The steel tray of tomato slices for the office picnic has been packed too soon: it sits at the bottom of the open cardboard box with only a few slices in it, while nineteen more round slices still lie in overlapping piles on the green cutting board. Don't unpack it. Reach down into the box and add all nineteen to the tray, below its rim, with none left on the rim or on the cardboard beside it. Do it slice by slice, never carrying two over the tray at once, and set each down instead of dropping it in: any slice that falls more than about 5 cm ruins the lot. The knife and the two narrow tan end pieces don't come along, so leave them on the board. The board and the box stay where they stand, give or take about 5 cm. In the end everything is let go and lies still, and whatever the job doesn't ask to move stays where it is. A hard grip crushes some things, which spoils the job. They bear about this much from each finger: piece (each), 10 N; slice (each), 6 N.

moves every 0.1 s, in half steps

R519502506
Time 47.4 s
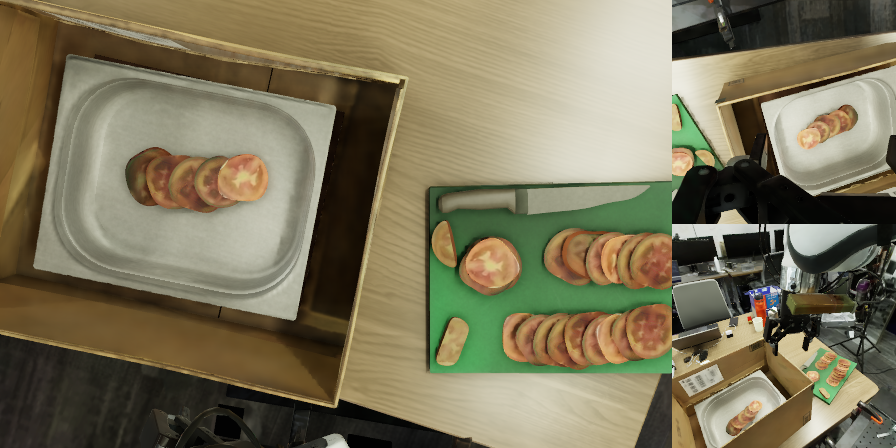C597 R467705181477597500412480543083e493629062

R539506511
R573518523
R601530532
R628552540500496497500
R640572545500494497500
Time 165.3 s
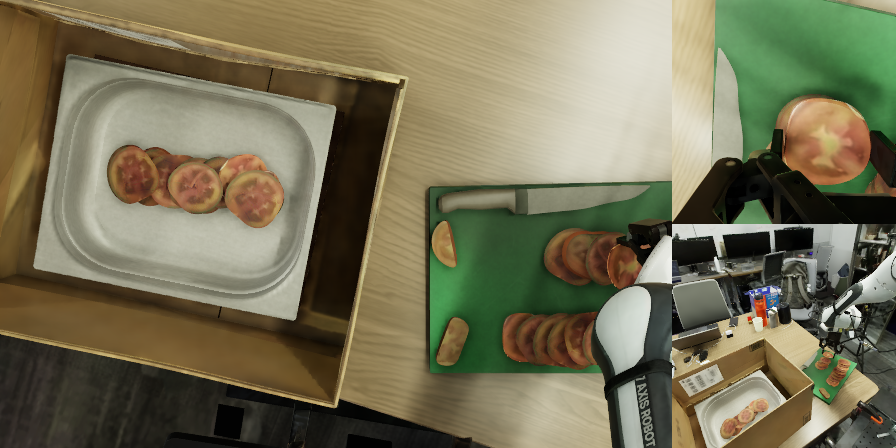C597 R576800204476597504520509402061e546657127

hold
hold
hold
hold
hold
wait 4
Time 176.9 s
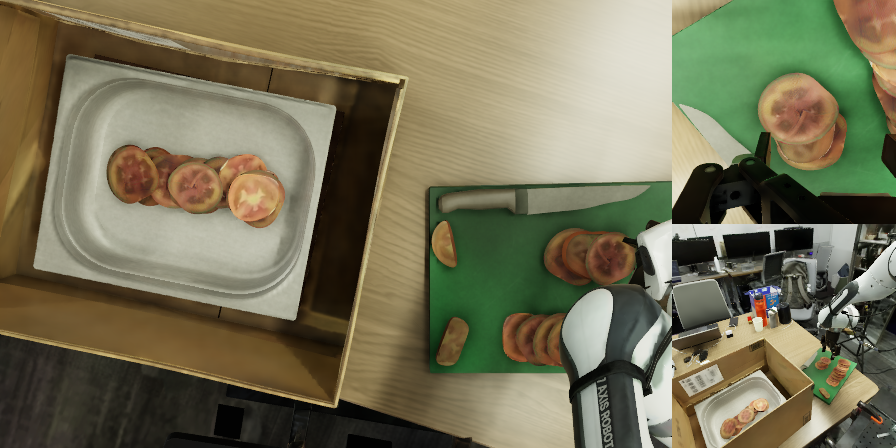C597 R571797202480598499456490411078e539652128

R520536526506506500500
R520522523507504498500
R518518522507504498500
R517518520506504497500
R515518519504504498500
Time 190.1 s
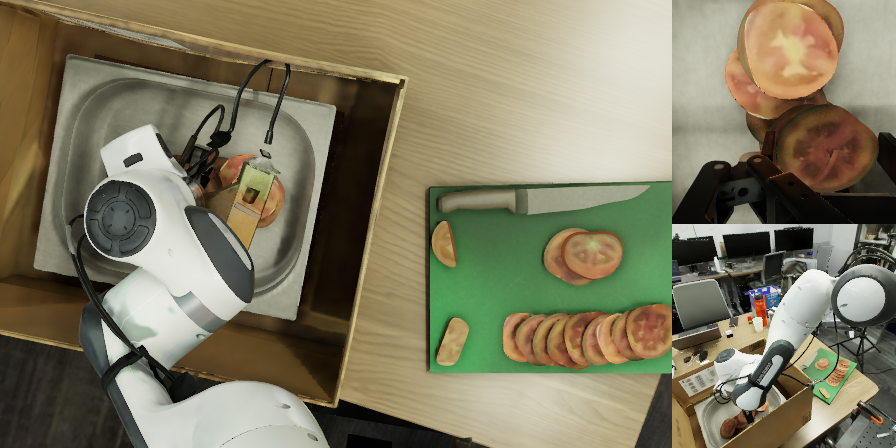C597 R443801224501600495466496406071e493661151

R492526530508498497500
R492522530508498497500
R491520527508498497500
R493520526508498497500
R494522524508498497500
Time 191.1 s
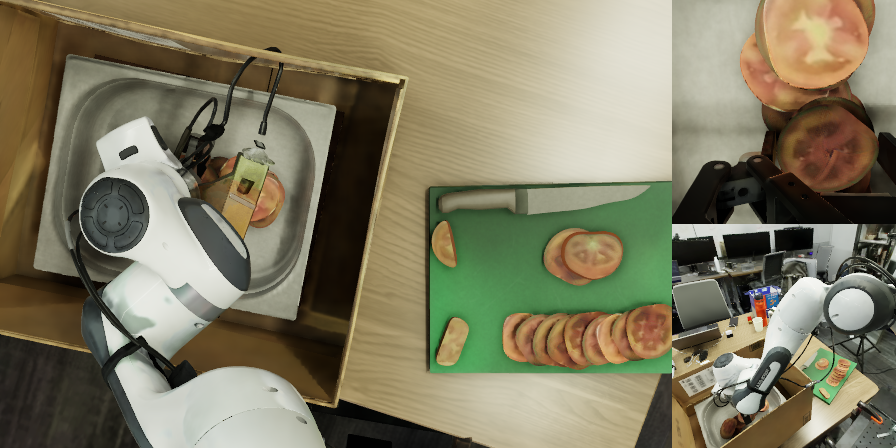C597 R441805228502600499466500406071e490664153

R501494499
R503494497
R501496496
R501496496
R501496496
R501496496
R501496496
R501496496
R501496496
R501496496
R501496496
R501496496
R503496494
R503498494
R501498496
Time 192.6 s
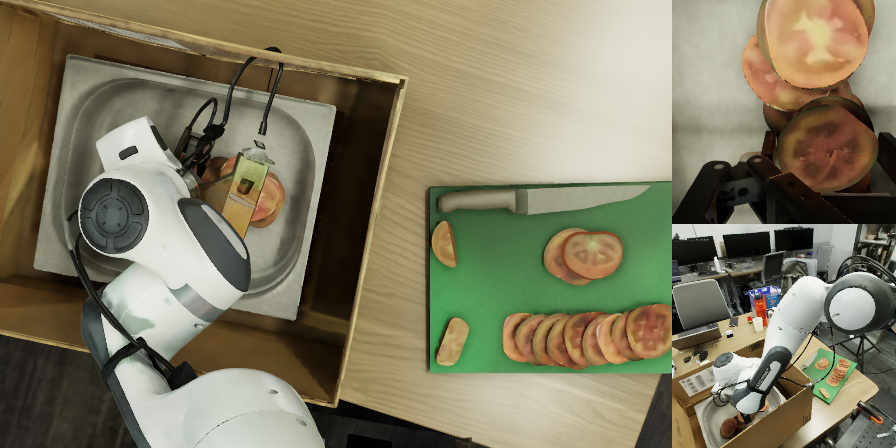C597 R442804228502600499466500406071e490664153

hold
hold
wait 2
R500500500499500501506
R500500500499500501506
R500500500499500501505
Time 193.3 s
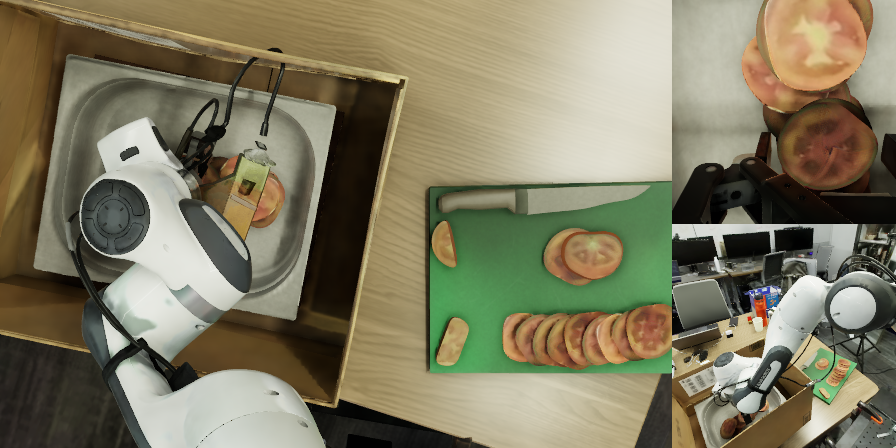C597 R442804228502600499466500406077e491664153

hold
hold
hold
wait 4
R500480500
R501458499
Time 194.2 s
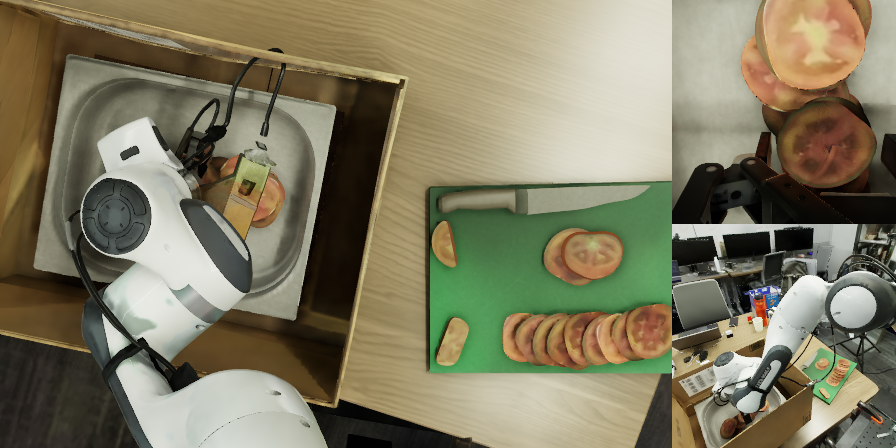C597 R442804228501600499466500406077e491663152

R511416497
R524382495
R542348489498496496500
R557326482498494496500
R574320475498492496500
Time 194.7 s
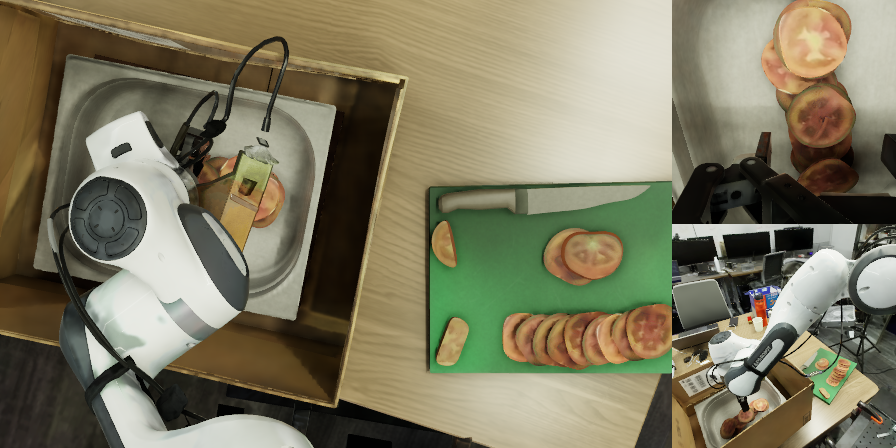C597 R445782229500600499466499406077e495652143

R585322472499492499500
R597330467499492499492
R607338465497490500492
R619350464497488500493
R624358464499488501500
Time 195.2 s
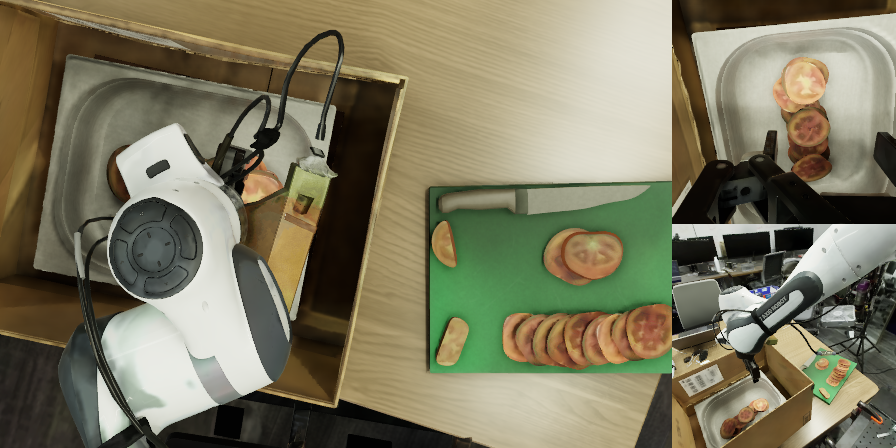C597 R463752226498600498471497404069e500637125

R637374462499486501500
R645388461497486503500
R658426459497484503500
R668456460497484506500
R674496463497484506500
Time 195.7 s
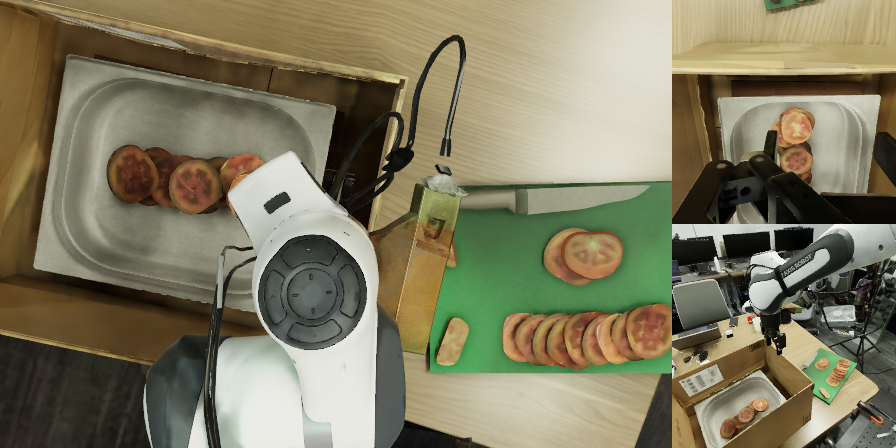C597 R491736220496600496480495402069e501630110

R672522464499484507500
R667544467498484509500
R660556472500482508500
R655568481502484507500
R651582488503484508500
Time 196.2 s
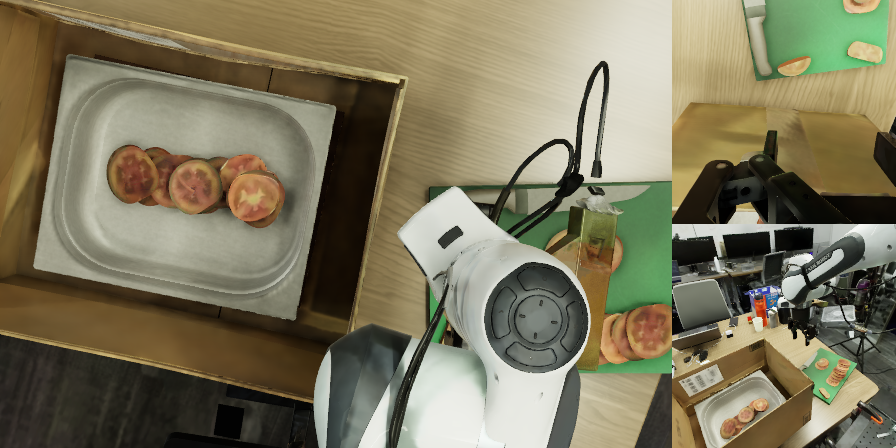C597 R521743212493599492488491401069e506630108

R646598494503486508500
R644610498503486506500
R639622501502488504500
R636630502503488503500
R629640506501488501500
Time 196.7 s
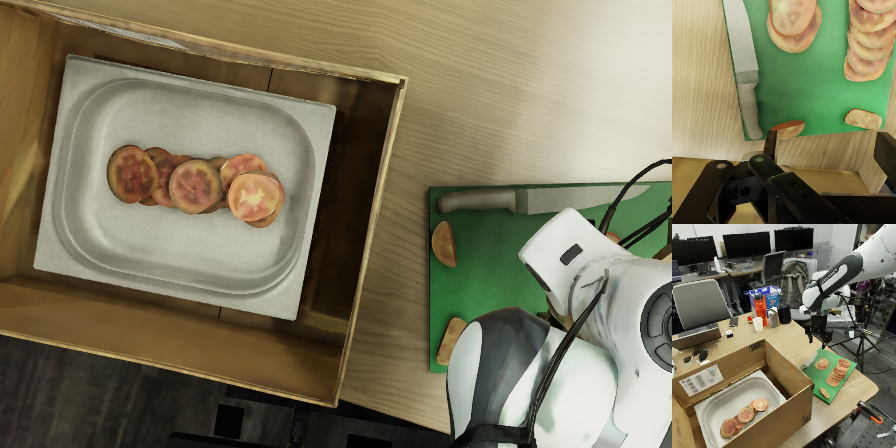C597 R548764205487599492495491401069e519636116

R626648509503490500500
R611648514501490499500
R599648519501492499500
R576636523501494496500
R561622525501494496500
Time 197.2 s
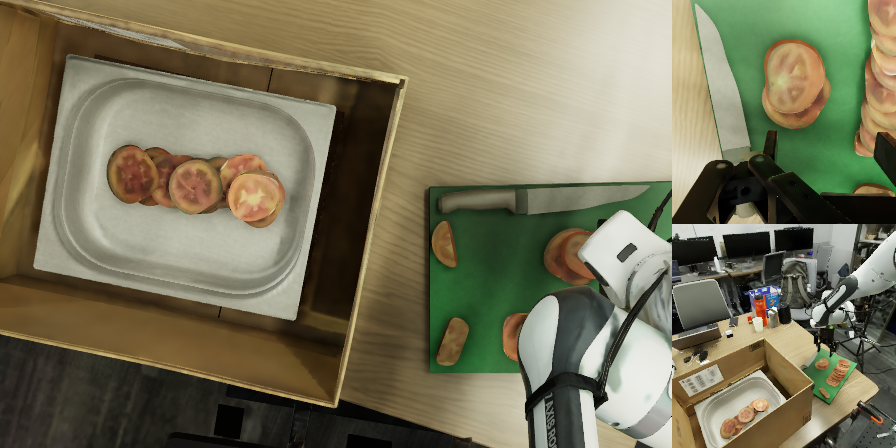C597 R563787202486599491497491400069e532646126

R544598526501494496500
R535576527501494496500
R530548524503494494500
R528528523503496494500
R525516520501496493500
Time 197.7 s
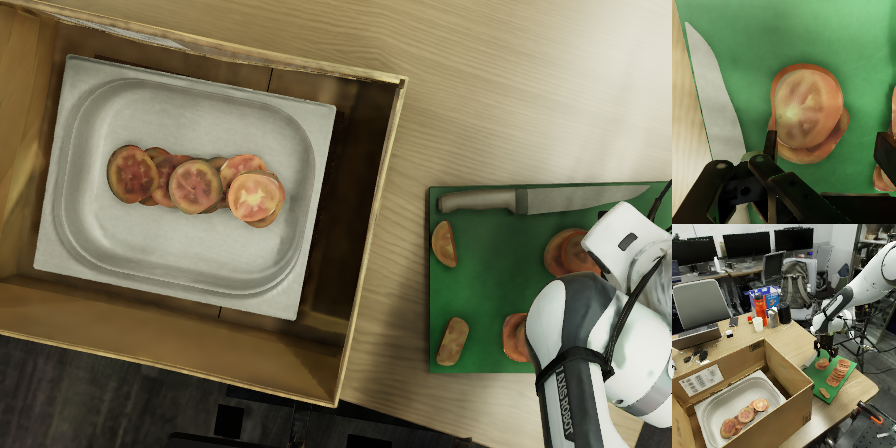C597 R565799203485598492498491400069e538654131

R525510517501496493500
R523510516501496493500
R522512514501496493500
R518512513500496494500
R512512511
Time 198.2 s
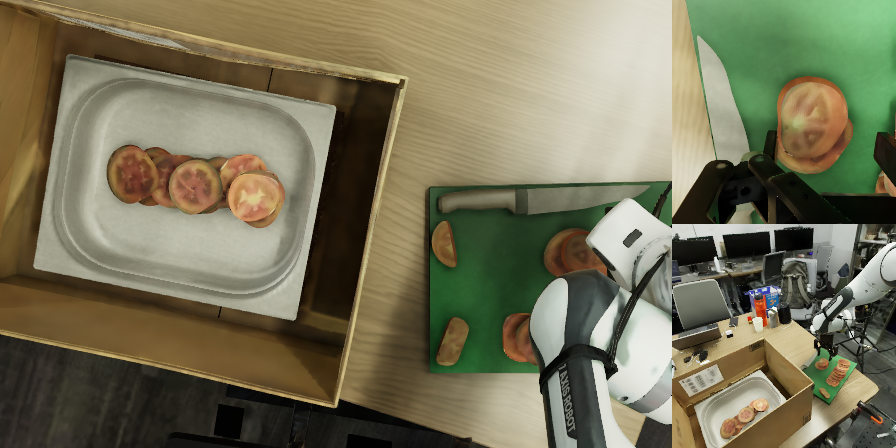C597 R568800205487599492500492400069e538655132

R505508507
R500504506
hold
hold
R500496497
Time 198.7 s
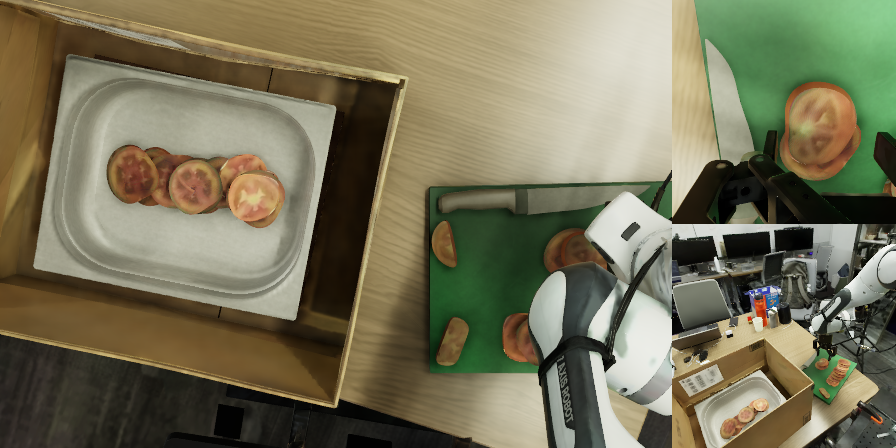C597 R569801206488599492500492400069e539656133

R498496496
R498496496
R498496496
R498496496
R498496496
R498496496
R498496496
R498496496
R498496496
R498496496
R498496496
R498496496
R498498496
R498498496
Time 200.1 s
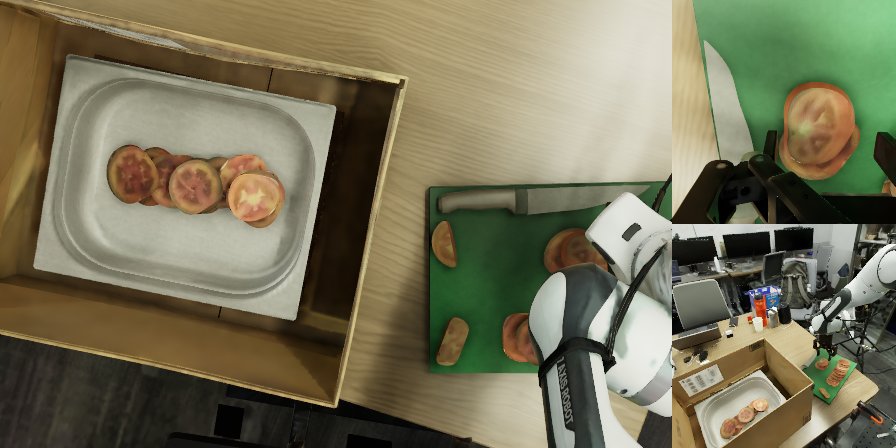C597 R569801206488599492500491400069e538656133

hold
hold
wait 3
R500506500506500500500
R500512500510500498500
R499518501513500498500
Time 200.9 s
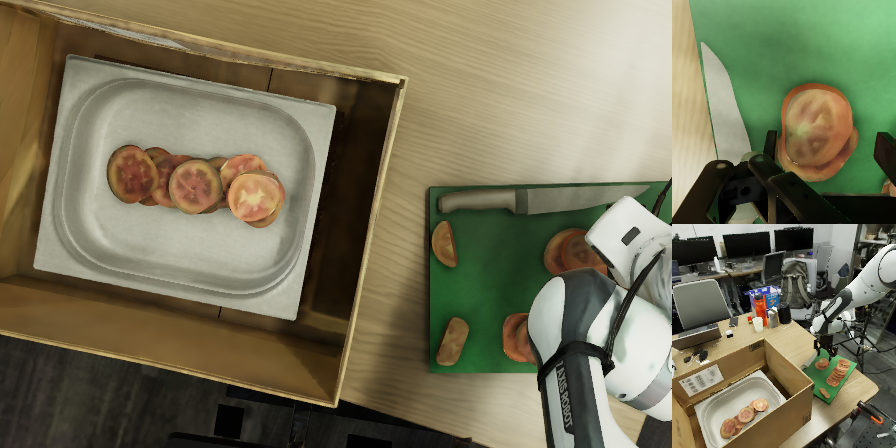C597 R569802205489599493499493400069e539656133

R497520500514500496500
R496520502515498498500
R494516503513498498500
R496516504508496500500
R497516506506496500500
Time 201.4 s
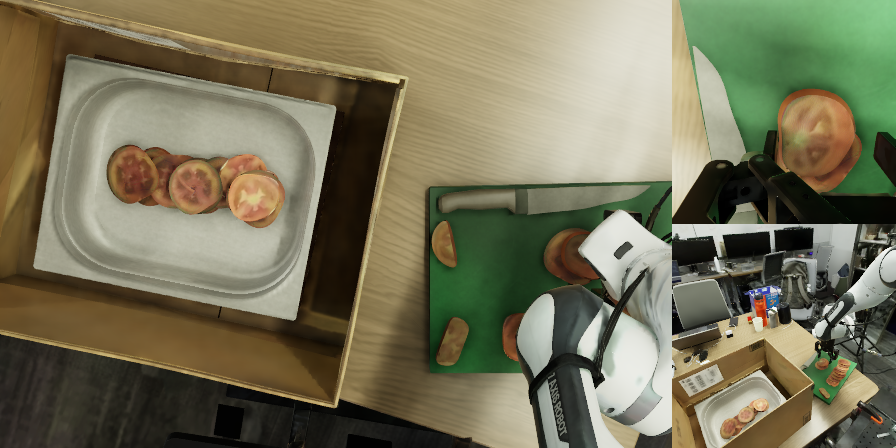C597 R569805204491600498498498400069e539656132

R498518509504496501500
R499524510504496501500
R499526510504496501500
R501530511504496501500
R501534511504496501500
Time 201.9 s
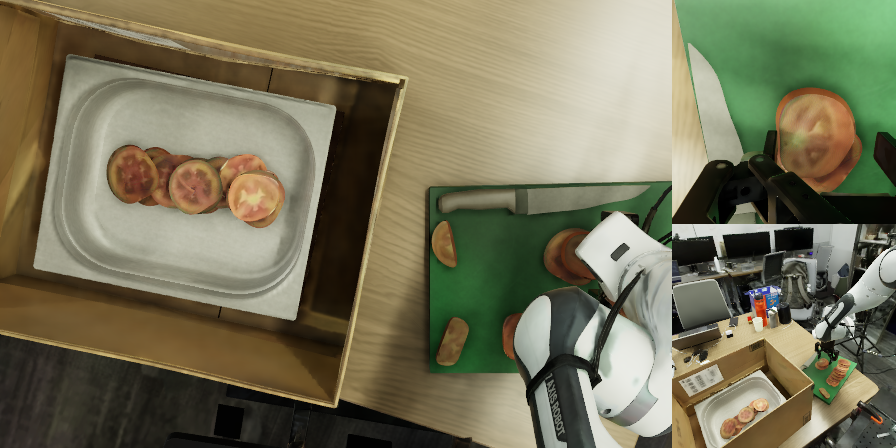C597 R568806204491600499498499400069e539656132

R503532511504496501500
R503528511504496501500
R505522512504496501500
R506518514503496500500
R506516514503496500500
R506516514503496500500
